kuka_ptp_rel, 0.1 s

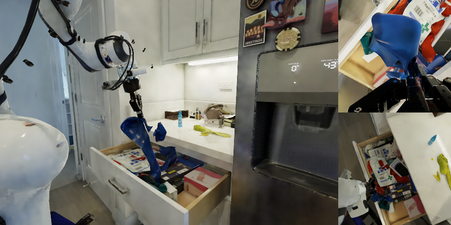R joints 2 -18 9 -136 -10 125 80, 479 58 164, 17 -15 -97, 90 42 9, 9. Camera -112 -374 293, 89 43 -16, 44 -90 0

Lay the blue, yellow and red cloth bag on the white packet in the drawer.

PTP_REL {A1 0.23, A2 1.28, A3 0.75, A4 0.76, A5 -0.29, A6 0.26, A7 1.26}
GRIP(0.3)
